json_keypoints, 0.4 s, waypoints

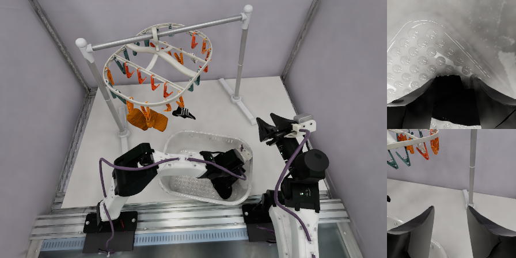R 219 -269 341, 93 27 24, 28 -96 0, 41. L 159 -167 29, 31 -49 -82, -83 -55 1, 52. Camera -174 -26 881, 56 -1 -83, -5 -100 -3
{"right": {"points": [106.7, -301.1, 311.8, 210.1, -239.7, 341.3, 227.0, -298.6, 341.1]}, "left": {"points": [121.7, -108.3, 127.2, 129.2, -186.5, 29.5, 189.6, -146.6, 29.1]}}

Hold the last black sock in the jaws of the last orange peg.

{"right": {"points": [106.7, -301.1, 311.8, 210.0, -239.2, 341.3, 227.2, -299.1, 341.1]}, "left": {"points": [122.3, -101.9, 117.9, 130.1, -177.8, 18.2, 191.1, -136.8, 18.9]}}
